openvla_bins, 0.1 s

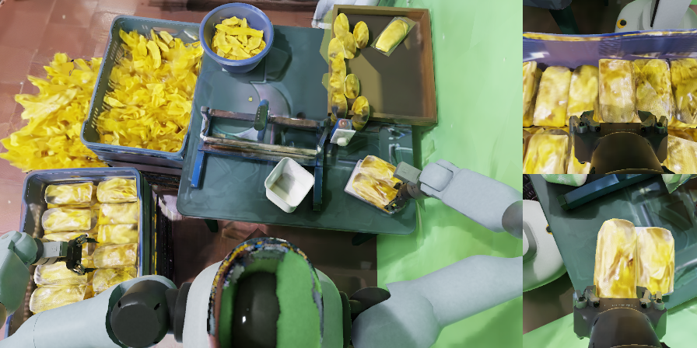R 423 82 1253, -12 24 96, 49 -83 26, 73. L -558 278 1286, 34 25 91, 6 96 -29, 84. Camera 1297, 1 -29 -96

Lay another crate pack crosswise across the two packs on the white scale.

128 129 132 128 128 128 82 130 129 132 128 128 128 207
